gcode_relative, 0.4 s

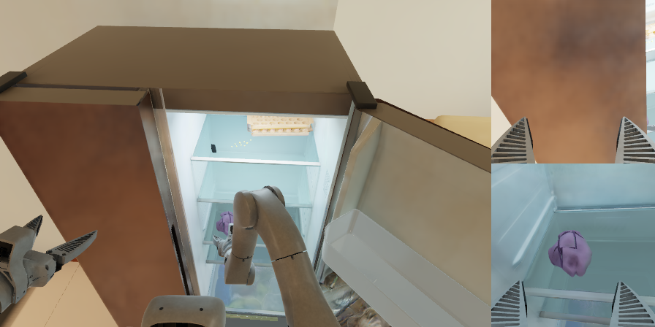R 577 -20 -184, 77 14 -62, 7 -99 -12, 119. L 248 331 284, 93 0 -36, -11 -96 -26, 119. Camera -197 -103 851, 78 2 -63, 2 -100 0

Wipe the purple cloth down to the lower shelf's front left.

T1 G91 G1 X-0.4 Y-0.1 Z0.0 A0.0 B0.0 C0.0 S119.6
